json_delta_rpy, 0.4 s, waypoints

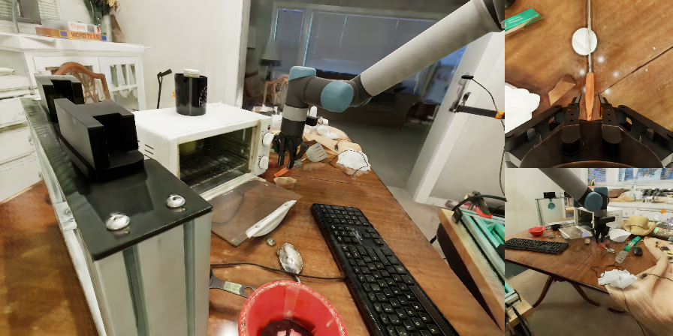R 615 -208 42, 0 0 -100, -95 32 0, 27. Camera 481 553 378, 28 -85 -44, -93 -36 11

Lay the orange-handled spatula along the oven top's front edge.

{"arm": {"position": {"x": -1.3, "y": -1.0, "z": -14.5}, "rotation": {"roll": 0.1, "pitch": 0.1, "yaw": 0.1}}}
